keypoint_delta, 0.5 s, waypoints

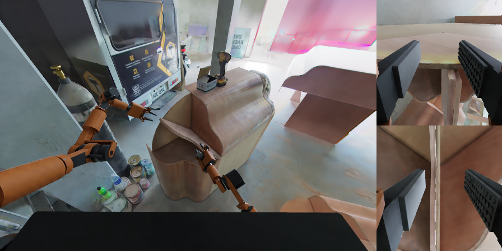R 76 666 508, -19 40 90, 57 -70 43, 41. L -252 587 723, 55 72 42, 57 -70 44, 41. Base. Camera 737, 1 68 74, 100 -1 0

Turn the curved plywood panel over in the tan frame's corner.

R500500500503497502498503498 L528512494503494505499502501 B500500500
